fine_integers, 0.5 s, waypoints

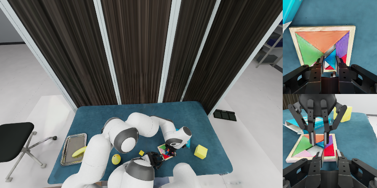R 243 -180 25, 30 -89 -35, -95 -32 0, 26. L 288 -228 31, -8 28 -96, -94 -34 -2, 23. Camera -47 -15 1090, 69 -1 -72, -2 -100 -1
24267,-17972,2475,17477,-12500,12099,2603,28816,-22797,3134,-24091,16822,3453,2266

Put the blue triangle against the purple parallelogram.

24066,-16513,-91,18190,-12843,11638,2592,28833,-23534,3039,-24190,16827,3464,745
